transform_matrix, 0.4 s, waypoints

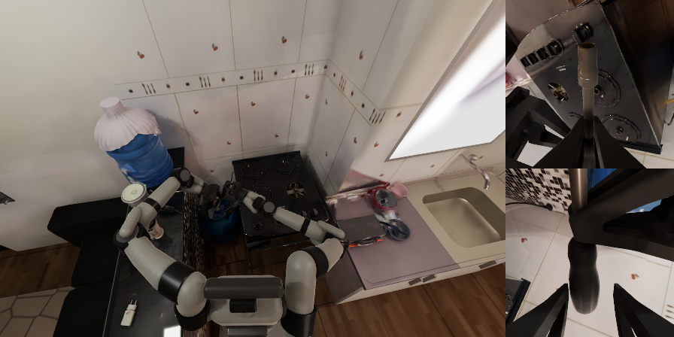R 497 98 281, 61 74 -29, 3 34 94, 38. L 444 131 271, 7 -53 -85, 32 82 -48, 7. Camera -104 -34 1159, 63 1 -77, -2 -100 -3
right matrix: -0.793 0.027 0.609 0.497 0.579 0.344 0.739 0.098 -0.190 0.939 -0.288 0.281; gripper: 0.038
left matrix: -0.945 0.320 0.068 0.444 0.239 0.816 -0.526 0.131 -0.224 -0.481 -0.848 0.271; gripper: 0.007

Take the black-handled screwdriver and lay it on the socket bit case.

right matrix: -0.789 0.030 0.614 0.502 0.584 0.347 0.734 0.101 -0.191 0.937 -0.291 0.276; gripper: 0.033
left matrix: -0.945 0.320 0.066 0.444 0.239 0.815 -0.528 0.130 -0.223 -0.483 -0.847 0.271; gripper: 0.000
